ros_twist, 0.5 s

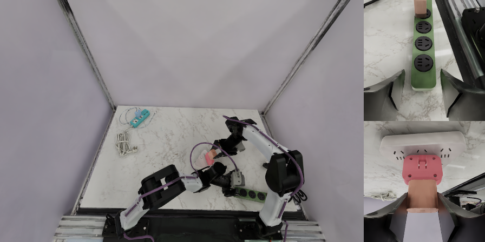R 335 -121 118, -11 35 -93, -95 -30 1, 42. L 170 -231 72, -16 -95 -26, -99 17 1, 54. Camera -41 72 876, 62 -1 -79, 2 -100 3

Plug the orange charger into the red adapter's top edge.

right_twist: {linear: {x: 0.001, y: -0.001, z: 0.000}, angular: {x: 0.00, y: 0.00, z: 0.00}}
right_gripper: {position: 0.065}
left_twist: {linear: {x: 0.000, y: 0.000, z: 0.000}, angular: {x: 0.00, y: 0.00, z: 0.00}}
left_gripper: {position: 0.053}
